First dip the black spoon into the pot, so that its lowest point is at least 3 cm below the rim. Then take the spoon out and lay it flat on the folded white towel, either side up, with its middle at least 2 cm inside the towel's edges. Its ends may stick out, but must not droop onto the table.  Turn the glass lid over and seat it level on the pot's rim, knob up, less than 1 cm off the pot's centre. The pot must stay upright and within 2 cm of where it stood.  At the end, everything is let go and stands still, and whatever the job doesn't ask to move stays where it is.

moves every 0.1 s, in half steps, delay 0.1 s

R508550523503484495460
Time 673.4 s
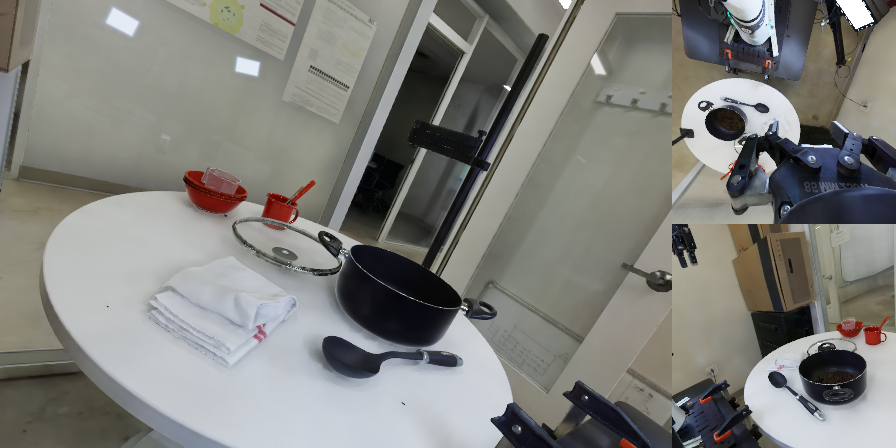C513 R539446316490599491432487428087e645393256

R515598545507468489460
R522640568510456486460
R523660576510450484462
R523666576511448482472
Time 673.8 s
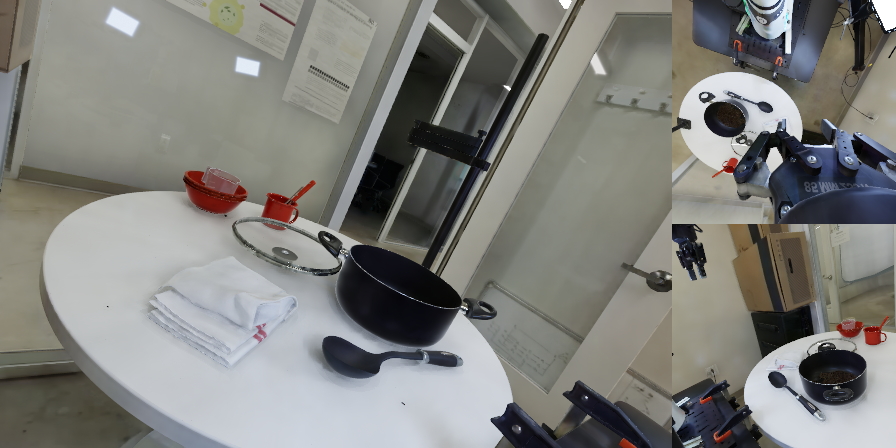C513 R542462323497600495445494417053e642391259

R524664574511446482483
R522662574511446482493
R522660574508446484500
R520660573508446484500
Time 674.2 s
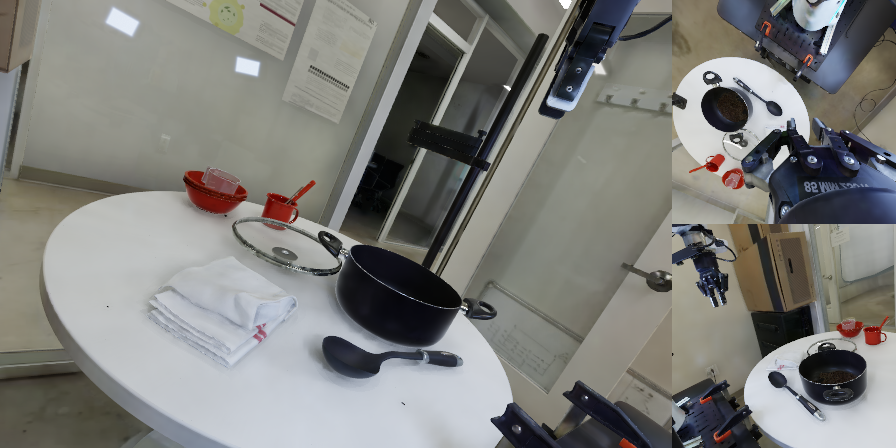C513 R546487335507600502468504405035e634385267

R521660576509446482500
R521662578509446482500
R522664580509446482500
R520666582507446481500
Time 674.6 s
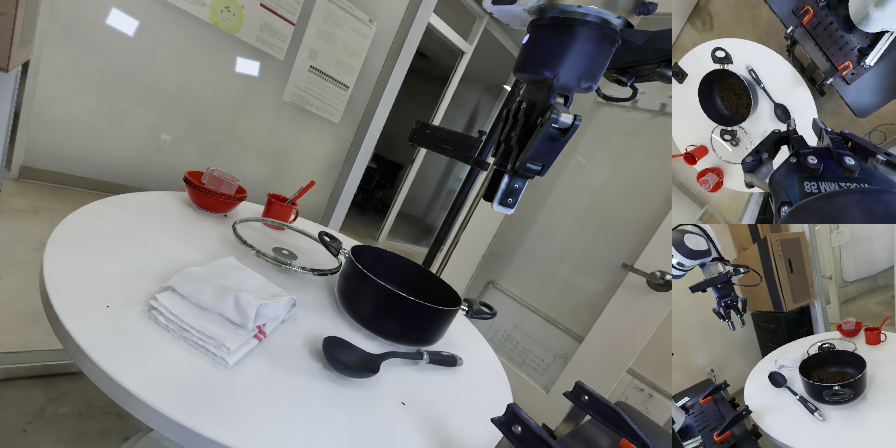C513 R550510346514598512496513401035e620380280

R520668580507446481500
R517672579505448483500
R511674575504452485500
R504670578502456486500
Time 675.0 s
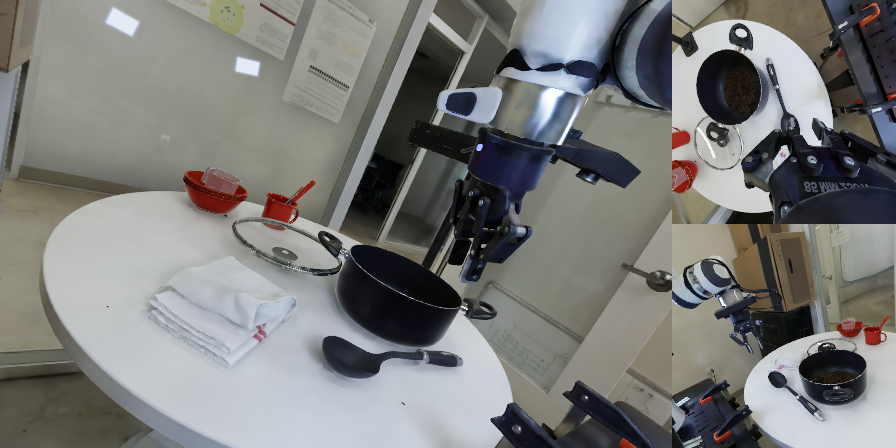C513 R556533357520595523526518405035e602382301

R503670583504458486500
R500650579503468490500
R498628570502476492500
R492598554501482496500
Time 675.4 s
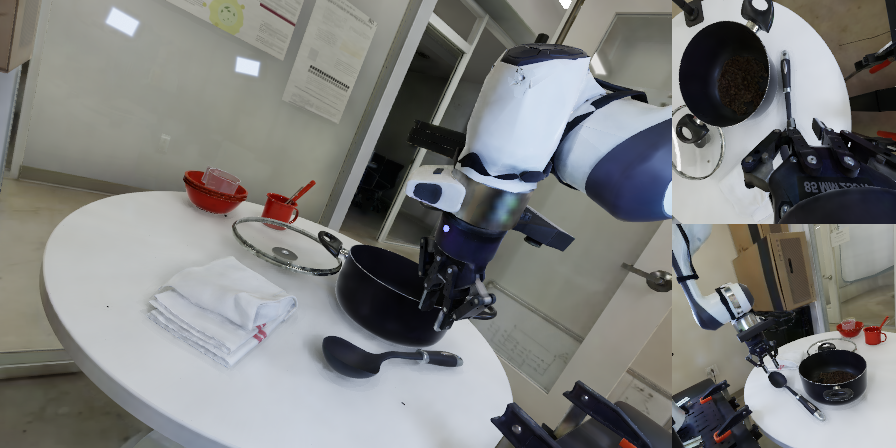C513 R560554368522593529545516412035e589391324

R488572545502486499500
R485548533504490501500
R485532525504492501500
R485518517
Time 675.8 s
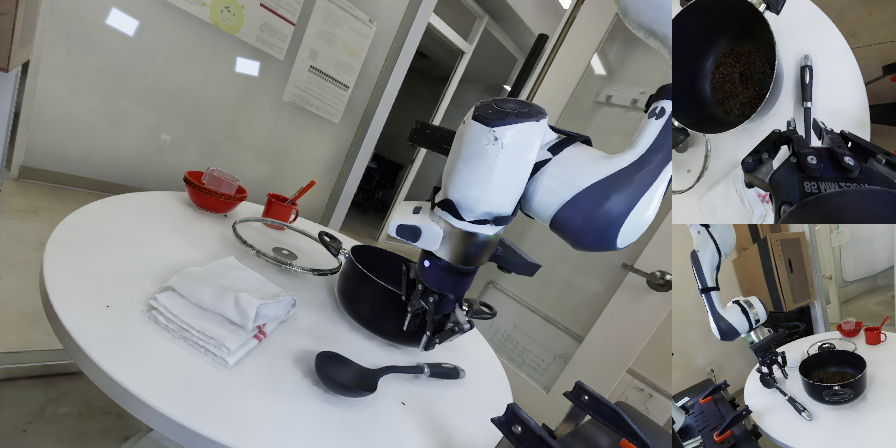C513 R560563372522593531551516416035e583399333

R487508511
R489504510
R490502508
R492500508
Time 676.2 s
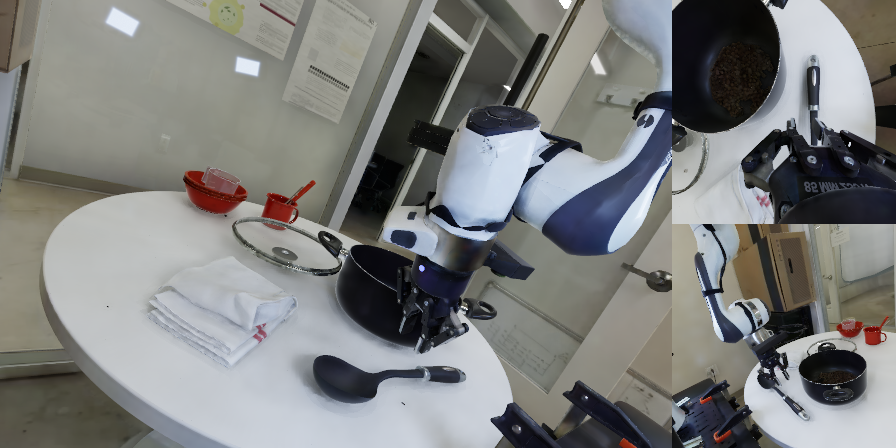C513 R560564373522593531552516416035e581400334

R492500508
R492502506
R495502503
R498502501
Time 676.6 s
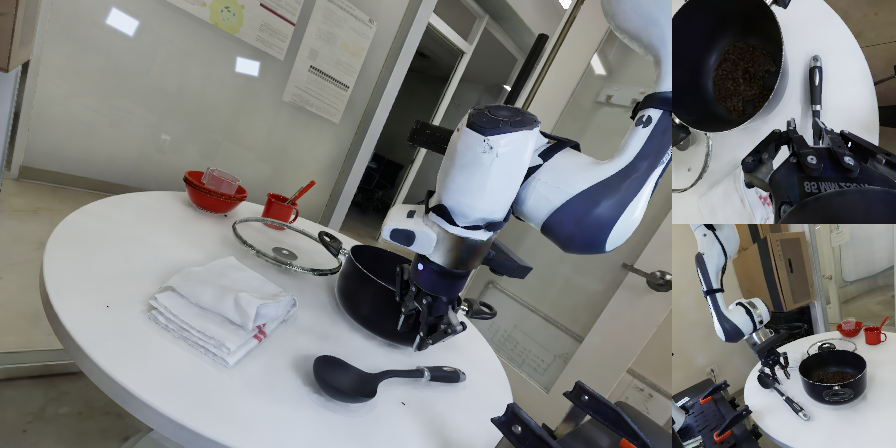C513 R559564374521592532552517416035e581400334

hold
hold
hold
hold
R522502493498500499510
